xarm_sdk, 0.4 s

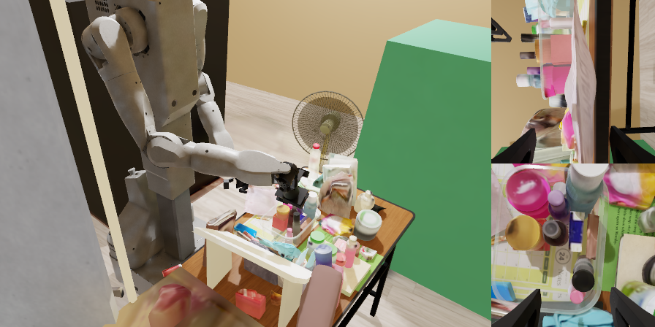R 660 -13 200, -2 43 -90, 100 2 -1, 55. L 359 156 30, 92 -38 -7, -6 3 -100, 59. Base. Camera 1167 -1053 1165, -47 68 -57, 82 57 0
right.set_servo_cartesian([660.5, -12.7, 200.4, -179.5, -25.4, 91.2])
right.set_gripper_position(519)
left.set_servo_cartesian([359.5, 156.3, 30.2, -94.1, 0.2, -112.6])
left.set_gripper_position(560)
base.move(0.0, 0.0, 0.0)

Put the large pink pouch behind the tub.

right.set_servo_cartesian([660.5, -12.8, 200.4, -179.5, -25.2, 91.2])
right.set_gripper_position(514)
left.set_servo_cartesian([370.7, 149.1, 25.9, -94.5, -0.1, -112.6])
left.set_gripper_position(556)
